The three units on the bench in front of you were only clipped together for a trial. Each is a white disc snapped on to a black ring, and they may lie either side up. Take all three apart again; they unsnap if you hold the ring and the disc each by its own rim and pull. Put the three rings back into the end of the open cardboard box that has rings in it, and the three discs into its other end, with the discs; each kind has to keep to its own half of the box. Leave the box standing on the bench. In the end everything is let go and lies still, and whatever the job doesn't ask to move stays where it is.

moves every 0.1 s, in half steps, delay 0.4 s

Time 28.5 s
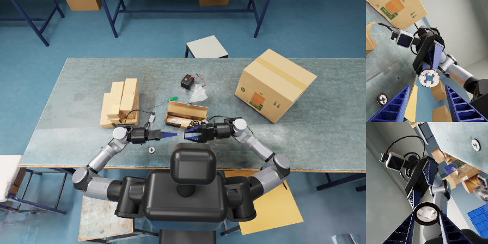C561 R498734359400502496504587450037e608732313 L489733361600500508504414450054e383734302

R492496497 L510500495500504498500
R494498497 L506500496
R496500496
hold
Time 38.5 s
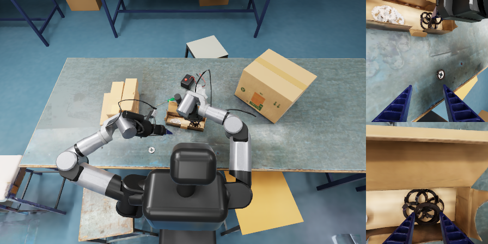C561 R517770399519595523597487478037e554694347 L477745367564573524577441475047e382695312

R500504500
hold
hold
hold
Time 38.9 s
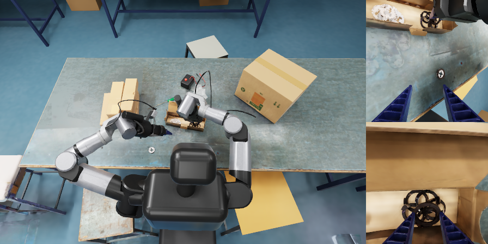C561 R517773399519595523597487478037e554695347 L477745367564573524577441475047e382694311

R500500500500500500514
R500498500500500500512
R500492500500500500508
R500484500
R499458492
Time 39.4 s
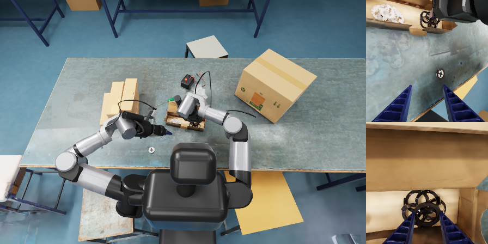C561 R517773399519595523597487478038e554695347 L477745366564573524577441475047e382694311

R499438484
R497452460500498502500
R495476438498496502500
R496498428492492505506
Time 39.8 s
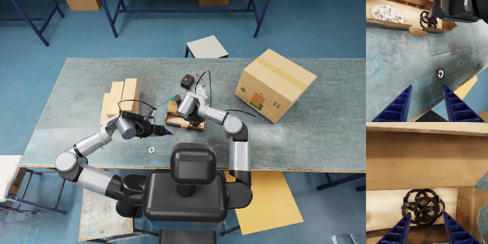C561 R517771399519595523596486478047e555693347 L477745366564573524577441475047e382694311

R494508428491488507506
R496516428489488507500
R496518426487488507500
R496516432487488507500
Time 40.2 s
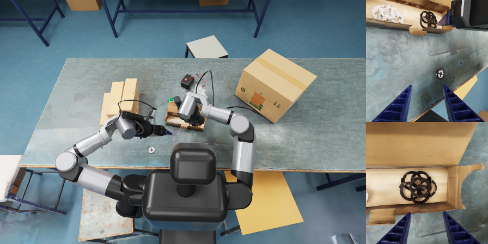C561 R517764391518596522597487478047e559688346 L477745366564573524577441475047e382694311

R496516432487488509500
R496516430485486509500
R498514430485486509500
R499508460493492507500
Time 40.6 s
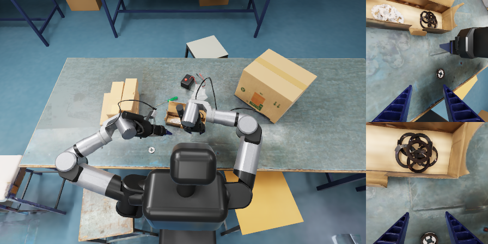C561 R517767375511598515599490488053e567688345 L477745366564573524577441475047e382694311

R498510470494494504500
R497514466492494505500
R499516464492494505500
R500514472494496504500
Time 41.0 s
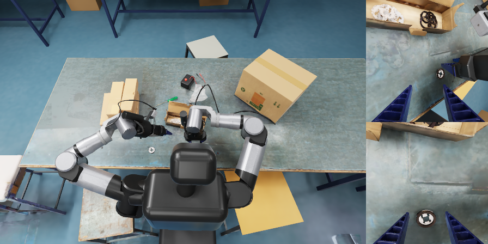C561 R516770362505600506600496497053e573690344 L477745366564573524577441475047e382694311

R498510476496496502500
R498508480496496502500
R499504488
R500506494
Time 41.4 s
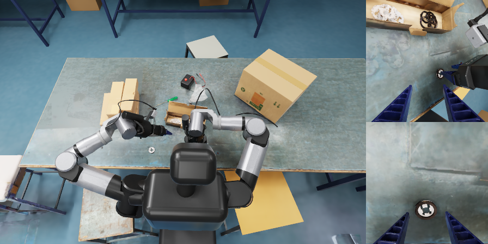C561 R516773356501600502600499501053e576692343 L477745366564573524577441475047e382694311

R498508496
R500510496
R502512496
R500512496
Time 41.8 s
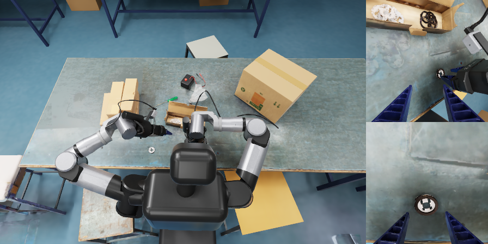C561 R516774353500600500600500503053e577693343 L477745366564573524577441475047e382694311

R500508496
R500504498
hold
hold
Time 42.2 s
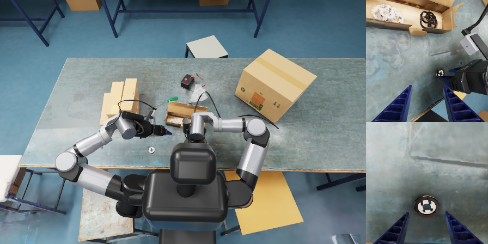C561 R516776352500600500600500503053e577694343 L477745366564573524577441475047e382694311

hold
R500506500
R500510500
R500510498
R500510498
R500512498
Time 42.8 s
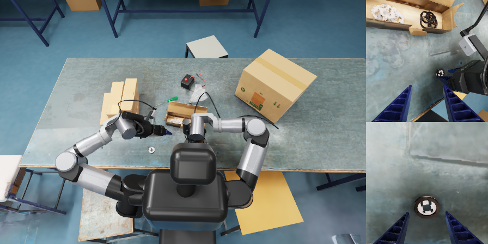C561 R515777352500600500600500503053e577694343 L477745366564573524577441475047e382694311

R500512498
R500508500
R500506500
R500506500
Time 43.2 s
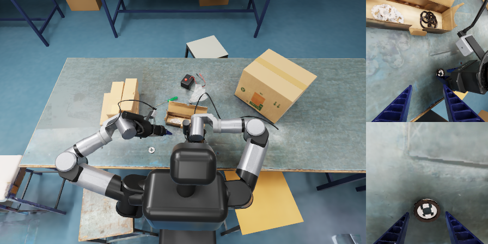C561 R515779352500600500600500503053e577695344 L477745366564573524577441475047e382694311

R500506500
R500506500
R500500500
hold
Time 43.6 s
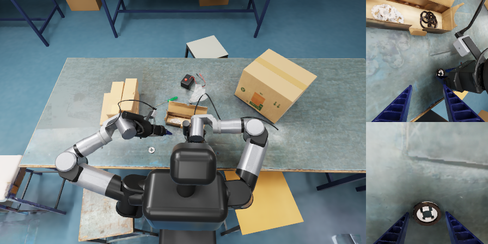C561 R515781352500600500600500503053e576696344 L477745366564573524577441475047e382694311

R500498500
R500496500
hold
R500494500
R500492500
R500494502
R500496502
R500496502500500500474
R500496502500500500474
R500496502500500500485
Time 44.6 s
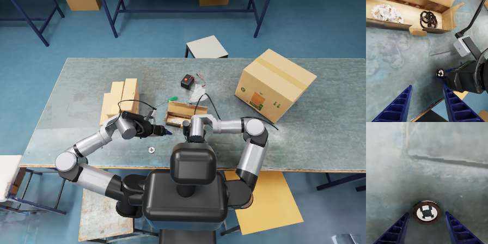C561 R515780352500600499600500503053e576696344 L477745366564573524577441475047e382694311

R500498500500500500491
R500498500500500500491
R500500500500500500491
hold
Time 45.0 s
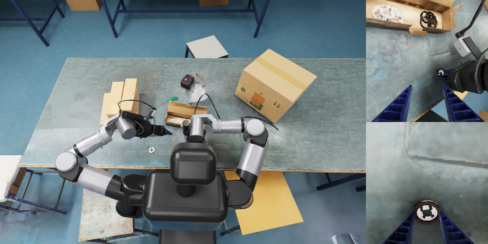C561 R516780352500600499600500503037e576696344 L477745366564573524577441475047e382694311

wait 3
R498482500 L508494495500500496507
R498464500 L513490493501502492507
R491442507500502506490 L515488491503506488500
R487432507499502512490 L515490491503506484500
R489448509499502510490 L510494495501502490500
R485458509496506518490 L510494495501504488500
R481456508491510531490 L516490495502508482500
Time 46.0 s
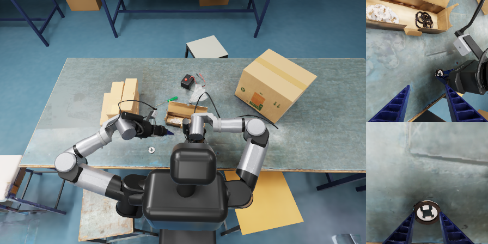C561 R515775351500600499600500503037e577694343 L479743365567570524574438473053e381694310

R477454510489512537490 L514492495502506482500
R477456510489512539490 L514490495504506482500
R477458510489510539490 L511490493504506482500
R479460510489512537490 L511492493502506482500
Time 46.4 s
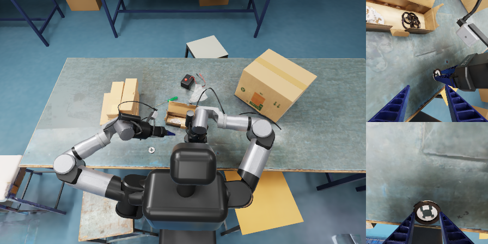C561 R513765352491600497600509501037e580690341 L482741364574563522567432470053e381694308

R481464510489512537490 L512492495502506482500
R483464509489510537490 L512492497502506480500
R483468509487512537490 L510492497502506480500e496548498
R483468509487512537490 L510494497502506480500
